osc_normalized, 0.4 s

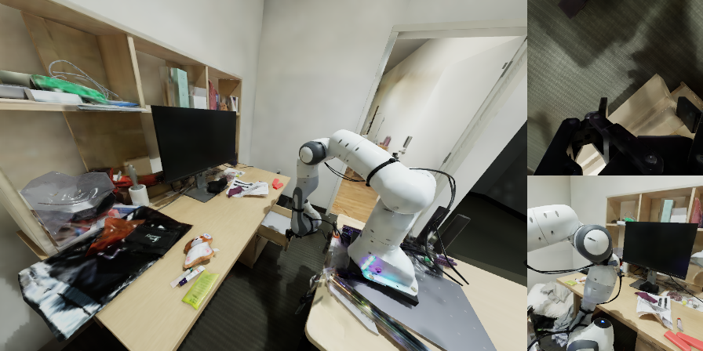R 327 -199 -247, -3 -12 -99, 65 75 -11, 81. Camera 180 600 554, 46 -79 -42, -83 -54 12

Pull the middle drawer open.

[-0.091, 0.017, 0.002, 0.005, 0.052, 0.011, -0.83]
